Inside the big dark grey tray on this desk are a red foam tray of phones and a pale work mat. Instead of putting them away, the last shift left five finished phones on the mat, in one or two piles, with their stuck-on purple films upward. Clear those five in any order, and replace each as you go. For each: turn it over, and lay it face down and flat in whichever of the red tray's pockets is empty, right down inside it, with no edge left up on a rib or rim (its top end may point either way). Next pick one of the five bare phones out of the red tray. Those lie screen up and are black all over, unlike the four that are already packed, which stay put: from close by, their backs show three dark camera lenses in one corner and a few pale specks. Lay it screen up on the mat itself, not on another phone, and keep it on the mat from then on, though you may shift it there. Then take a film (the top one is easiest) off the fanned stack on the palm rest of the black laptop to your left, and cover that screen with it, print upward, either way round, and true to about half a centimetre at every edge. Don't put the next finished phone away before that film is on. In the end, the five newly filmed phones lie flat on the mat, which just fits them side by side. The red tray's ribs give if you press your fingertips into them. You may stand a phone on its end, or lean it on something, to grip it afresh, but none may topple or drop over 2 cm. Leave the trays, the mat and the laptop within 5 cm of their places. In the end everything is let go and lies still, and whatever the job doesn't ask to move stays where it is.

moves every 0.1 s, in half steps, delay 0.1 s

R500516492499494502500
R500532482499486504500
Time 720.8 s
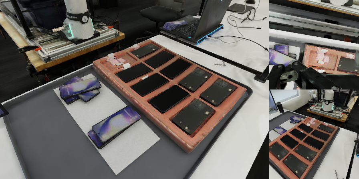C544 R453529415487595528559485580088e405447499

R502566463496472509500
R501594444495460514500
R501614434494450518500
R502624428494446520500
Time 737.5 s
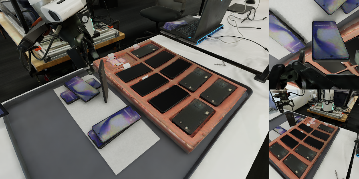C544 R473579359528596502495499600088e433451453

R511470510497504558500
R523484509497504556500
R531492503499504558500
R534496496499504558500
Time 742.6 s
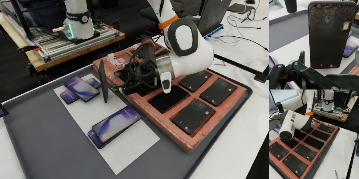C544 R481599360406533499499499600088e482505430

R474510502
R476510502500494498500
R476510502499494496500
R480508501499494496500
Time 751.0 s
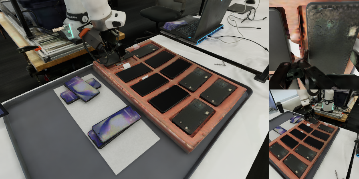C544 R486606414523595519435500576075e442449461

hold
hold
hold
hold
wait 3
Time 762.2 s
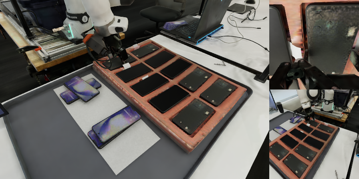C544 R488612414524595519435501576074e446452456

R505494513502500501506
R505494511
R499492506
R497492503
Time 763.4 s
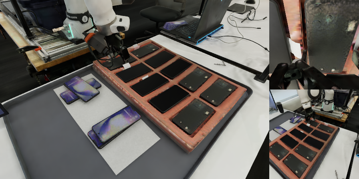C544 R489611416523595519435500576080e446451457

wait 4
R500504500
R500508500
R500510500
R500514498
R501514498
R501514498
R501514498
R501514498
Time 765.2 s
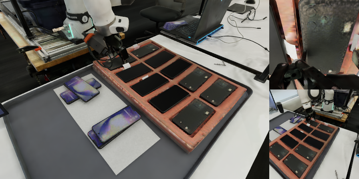C544 R488612417523595520435499576080e446452457

R504506493
R504506493
R504506493
R503506495
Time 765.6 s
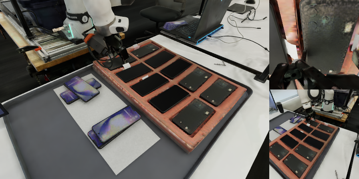C544 R489612417523595520435500576080e446452456

R501506496
R501506498
R501506498
R501506498
R501506498
R501506498
R501506498
R501506498
R501506498
R501506498
R501506498500500500479
R501506498500500500479
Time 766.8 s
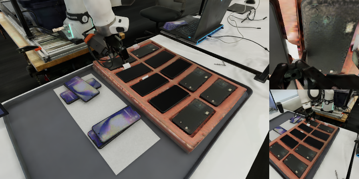C544 R489612416524595519435501576073e446452457

R500508500500500502482
R496506507502500501490
R500500500500500500500
R500500500
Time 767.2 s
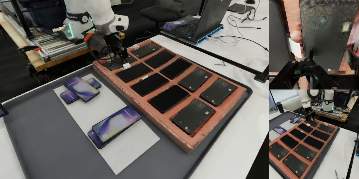C544 R489611416524595519435502576059e445451457

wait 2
R500484500
R500468500
R517456476494500508529
R531446456488500517529
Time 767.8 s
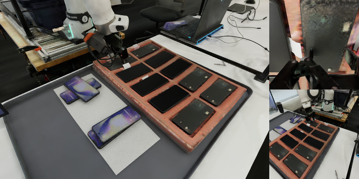C544 R489610415524595518435502576062e445451457

R534444453488502517526
R543460447484504520516
R543478447483504523507
R541490445481506525500
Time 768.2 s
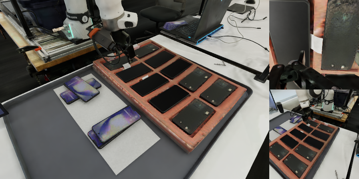C544 R496605406515598511434502575088e446451458

R535498457484506520500
R530504462488506517500
R525504465490504517500
R519502467489504515500
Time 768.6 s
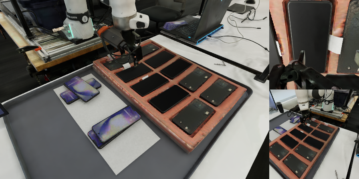C544 R501606399507600504435501576088e450453456

R518498471491504514500
R513496478493504512500
R510494483494504512500
R507492488494504512500
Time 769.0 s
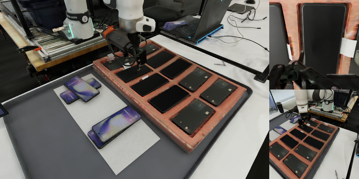C544 R504607395503600500435502576088e453455454

R506490488494502512500
R506490490494502512500
R504490493496502511500
R499488496498504511500
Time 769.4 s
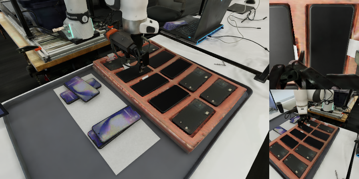C544 R506608392501600498435502576088e455457453

R496488501498504509500
R495486503500504508500
R493486506500504508500
R493484506500502508500
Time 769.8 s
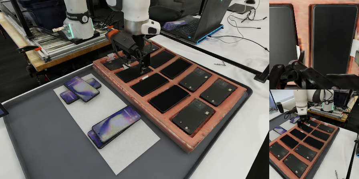C544 R506608392500600498435502576088e456457453

R493484506500502508500
R495484505499502506500
R495486505
R495488505
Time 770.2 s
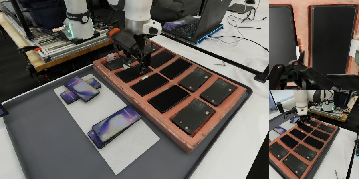C544 R506608392497600498435500576088e457457453

R495490503
R495494503
R495498505
R497500505
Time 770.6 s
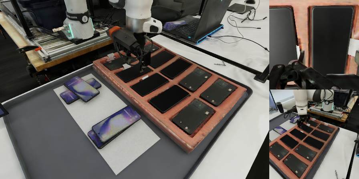C544 R506606392496600497436500577088e456456454

R497502507
R497502505
hold
hold
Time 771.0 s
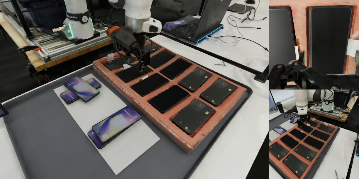C544 R505606393496600498436499577088e456456454

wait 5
R502512500
R502522500499502496500
R502522500
R502530500
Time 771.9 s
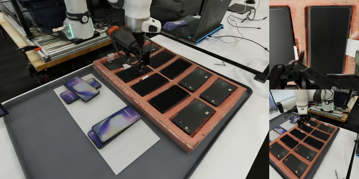C544 R505607393497600497436500577088e456456454

R503532497
R503530497
R505532495
R505532495
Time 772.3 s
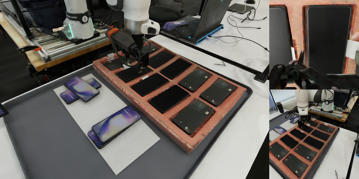C544 R504610394497600497436500576088e457457453

R505528495
R506530492
R506530492
R506526492
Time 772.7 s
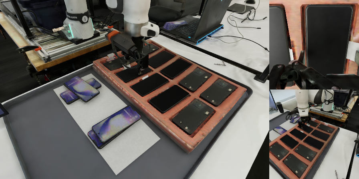C544 R504611394497600497435500576088e458458452

R506522492
R508518492
R508516490
R508514490
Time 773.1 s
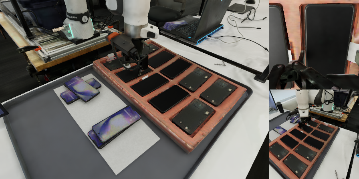C544 R504613394497600497436501577088e459459451

R506510490
R506508492
R508506492
R508504492
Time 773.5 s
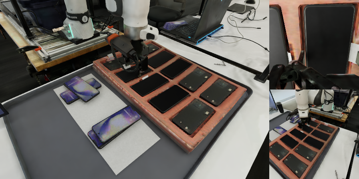C544 R504614394497600498437500578088e459459451

R506504492
R506502492
R506502492
R506502492
R506502492
R506502492
R506502492
R506502492
R506508492
R506516492
R506516492
R507516494498498500460
R507514494498498500460
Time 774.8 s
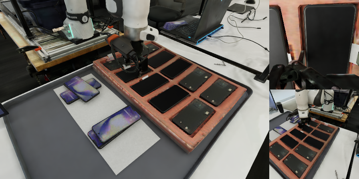C544 R504615394497600498437500578085e459460450

R508512492498498499460
R510512489495498497469e511508493
R510512489495498497469
R510510491495498497469
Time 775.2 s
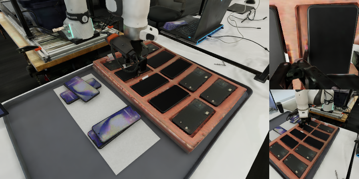C544 R503614395496600499437498578076e458459451

R510510491495498497490
R510510491495498497490
R510510491495498497490
R510510491495498497490
R510510491495498497490
R510510491495498497490
R510510491495498497490
R510510491495498497490
R510510491495498497490
R510510491495498497490
R510510491495498497490
R510510491495498497490
R510510491495498497490
R510510491495498497490
R510510491495498497490
R510510491495498497490
R510510491495498497490
R509492494495498497490
R507474494495498497490
R503442479495496497490
R499410461
R497416417
R487432384500496500490
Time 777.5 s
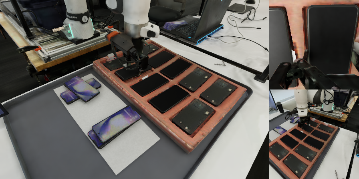C544 R505608389499600497437502578076e457458451

R482454362504494501490
R482474354507494503490
R490488350507494503490
R495496349507494503490
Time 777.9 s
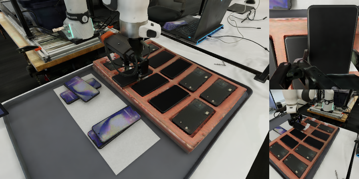C544 R503603368500600497437502578076e456461445

R502496350507494503490
R503494347507492503490
R505492347506492501490
R505490345506492501490
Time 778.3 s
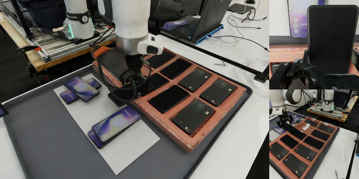C544 R502604345500600498436502577076e457471433

R505488353506494501490
R506488361506494501490
R509488381506494501490
R512488394506494501490
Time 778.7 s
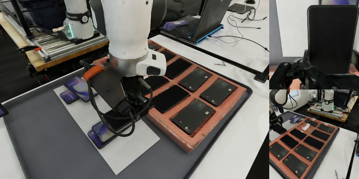C544 R501604325500600499436501577076e458484423

R513490407504494501490
R514490412504494501490
R514504429502494501490
R514520445502494501490
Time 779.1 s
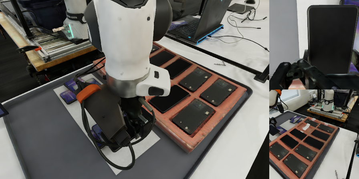C544 R501605312500600500435500576076e458497416

R515534468
R515540486502496501490
R516532496
R513520501
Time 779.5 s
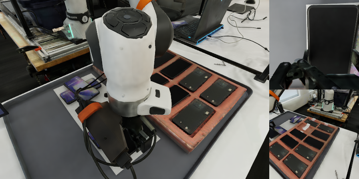C544 R502615309500600501435500576075e459507413

R512500497
R509484496
R509476494
R509472496
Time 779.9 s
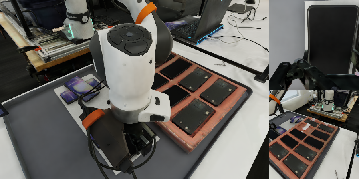C544 R503618309500600501435499576075e459510412

R507474496
R508476498
R506478501
R503484505
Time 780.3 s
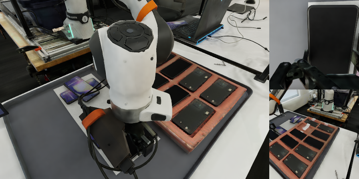C544 R503616308501600500435501576075e459510412

R500488508
R498492509
R496494507
R495496503
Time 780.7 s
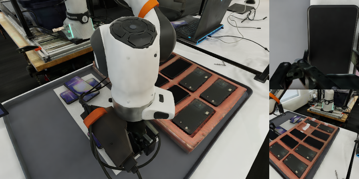C544 R504615308501600501434500575075e459510412

R494498501
R494500501
R496500501
hold
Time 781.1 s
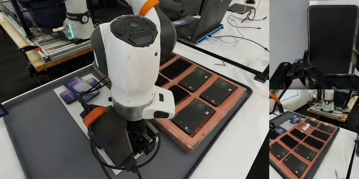C544 R504614308500600501434499575075e459510412

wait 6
R499510504
R499518504
R501520504502500500490
R502522501
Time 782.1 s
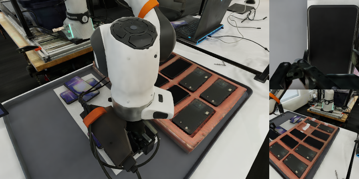C544 R503616310499600502434498575075e460510412

R503524497
R503522495
R504524493
R506524492
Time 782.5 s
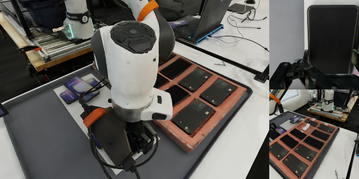C544 R503617310499600503434497575075e460510412

R506524490
R508526490
R507522488
R507520488
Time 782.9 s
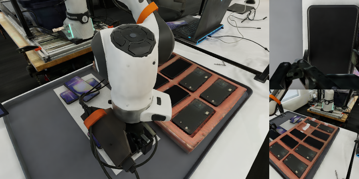C544 R503619310499600503434497575075e460511412

R507520488
R507520488
R507520488
R507520488
R507520488
R507520488
R504516491
R503508493
R503498493
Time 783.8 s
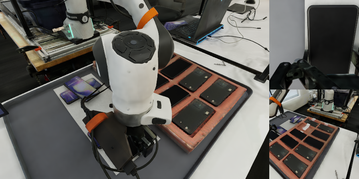C544 R503621310500600502434498575076e460513412

R501498496
R501498496
hold
hold
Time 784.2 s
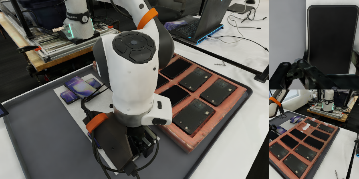C544 R504621309500600502434498575076e460513412

hold
hold
hold
R498498500500500500514
